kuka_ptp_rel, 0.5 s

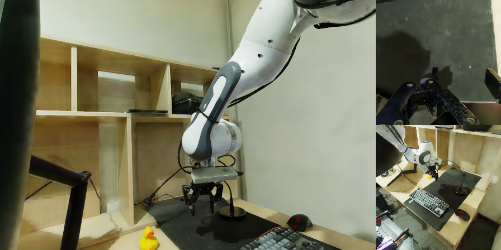R joints 7 30 -7 -112 0 151 21, 662 -6 112, 16 -5 -99, 37 93 2, 63. Camera 148 390 367, 82 -56 7, -56 -83 -5

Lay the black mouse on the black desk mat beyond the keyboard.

PTP_REL {A1 -3.17, A2 -0.95, A3 -1.95, A4 -2.12, A5 2.73, A6 -0.41, A7 1.62}
GRIP(69.7)
